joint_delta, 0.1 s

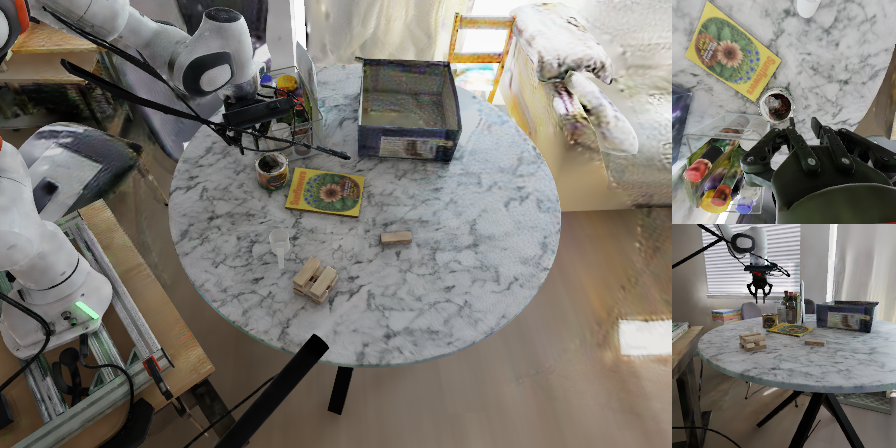R joints -12 4 19 -138 -2 143 -70, 491 59 135, -1 0 -100, -98 22 0, 35. Camera 131 -729 942, 38 47 -80, 78 -63 0

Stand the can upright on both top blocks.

R503531501516489513510500
